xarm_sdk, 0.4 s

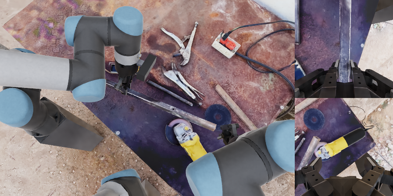R 328 -288 292, -3 -1 -100, -64 -76 3, 85. L 305 82 161, -31 -15 -94, -89 -29 34, 19. Camera 175 -143 909, 20 18 -96, 68 -73 0
right.set_servo_cartesian([328.4, -287.9, 292.2, 178.5, 1.0, -40.2])
right.set_gripper_position(849)
left.set_servo_cartesian([304.6, 81.7, 161.0, 160.0, -2.3, -71.3])
left.set_gripper_position(187)

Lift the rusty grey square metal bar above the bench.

right.set_servo_cartesian([328.3, -287.9, 292.1, 178.5, 1.0, -40.2])
left.set_servo_cartesian([329.1, 103.8, 183.0, 153.7, -2.0, -53.1])
left.set_gripper_position(2)
